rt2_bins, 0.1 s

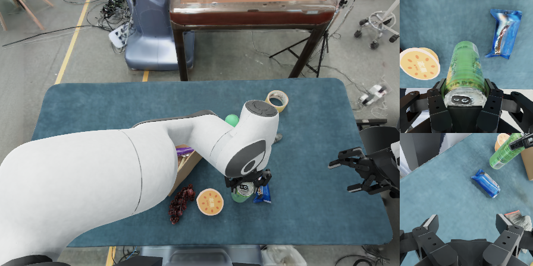R 391 -442 182, -15 53 -83, 66 68 32, 85. L 346 -152 149, -36 -4 -93, 8 -100 1, 55. Camera 225 -29 847, 40 4 -91, 6 -100 -2

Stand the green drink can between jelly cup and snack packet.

0 128 128 128 128 128 128 0 128 128 125 128 128 128 211
